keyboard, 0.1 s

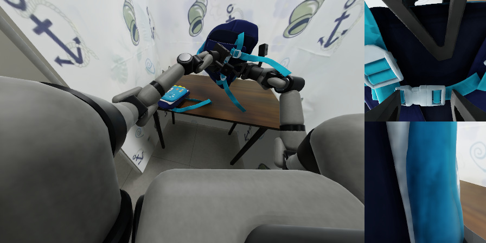R 280 191 582, -60 1 80, 78 18 59, 44. L 224 157 587, 82 18 55, -29 95 13, 48. Base. Camera 426, 0 72 69, 100 0 0

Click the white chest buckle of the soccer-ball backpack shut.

R> x44 L> z18
